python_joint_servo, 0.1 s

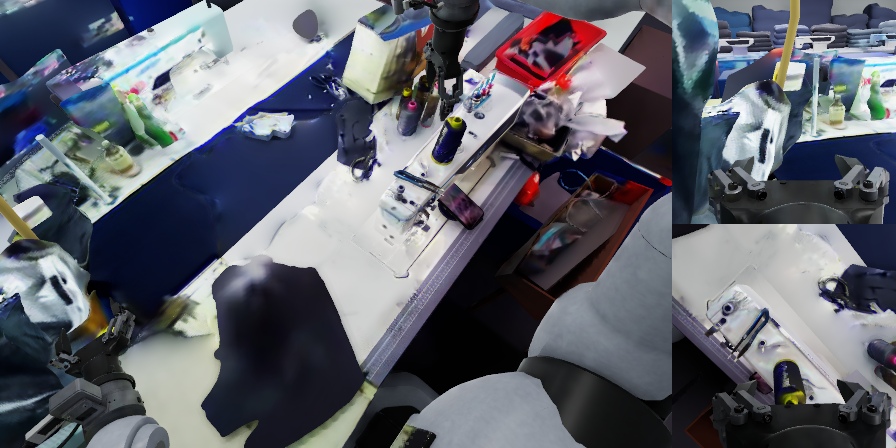R joints -78 -74 5 81 78 -16 -79, 392 -510 396, -5 -15 -99, 75 -66 7, 90. L joints 39 -47 -4 -111 -59 33 -32, 654 204 224, 94 -15 -30, -15 -99 0, 90. Camera 204 14 852, 31 -36 -88, -76 -65 0
right.servo_j([-1.356, -1.288, 0.095, 1.407, 1.354, -0.279, -1.371])
right.gripper.move(0.090)
left.servo_j([0.679, -0.817, -0.072, -1.935, -1.032, 0.573, -0.558])
left.gripper.move(0.090)

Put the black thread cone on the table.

right.servo_j([-1.333, -1.270, 0.075, 1.417, 1.321, -0.226, -1.383])
right.gripper.move(0.085)
